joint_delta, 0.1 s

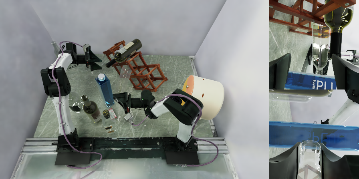R joints 46 107 33 73 -46 -94, 236 80 162, -2 100 -1, -7 0 100, 29. L joints 6 137 115 -46 79 -17, 485 195 174, 19 -97 -17, -8 -18 98, 74. Camera -126 -3 854, 52 -4 -85, -1 -100 4

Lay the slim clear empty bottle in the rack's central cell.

R484518517494479510471 L500500500500500500501
